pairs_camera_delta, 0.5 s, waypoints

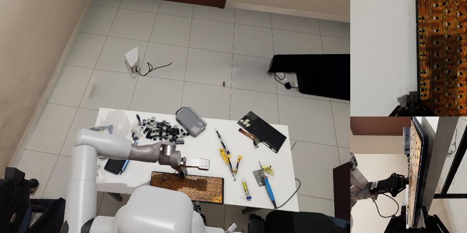R 103 415 1138, -29 -85 43, -2 46 89, 26. L 52 280 1206, 29 47 84, -10 88 -46, 0. Camera 1215, 2 -46 -89

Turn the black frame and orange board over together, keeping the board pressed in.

R: position x=+0 y=+0 z=+0 grip=-26 | L: position x=+5 y=+30 z=-16 rotation rx=-0.3 ry=+0.2 rz=+0.5
